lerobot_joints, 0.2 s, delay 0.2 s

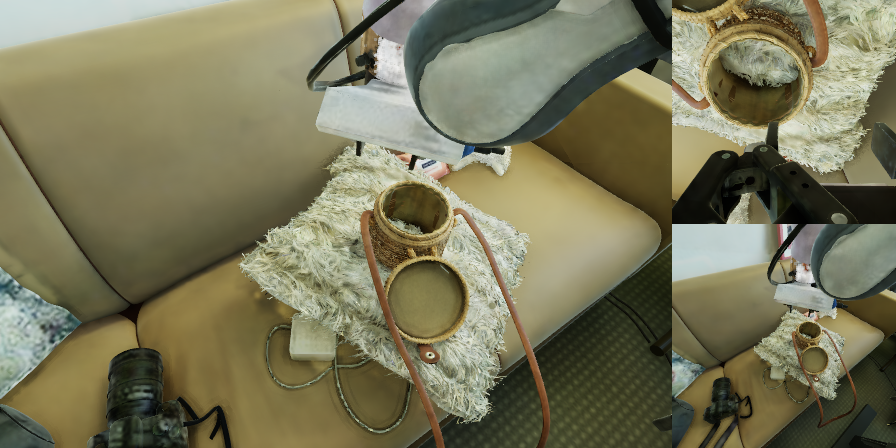R joints 16 39 -6 -103 -17 149 75, 680 96 328, 17 -17 -97, 78 63 2, 70. Camera 389 382 679, 50 -36 -78, -54 -84 4
{"j1.pos": 15.6, "j2.pos": 38.6, "j3.pos": -5.8, "j4.pos": -103.3, "j5.pos": -16.5, "j6.pos": 148.6, "j7.pos": 74.6, "grip.pos": 79}

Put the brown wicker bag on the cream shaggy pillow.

{"done": true}
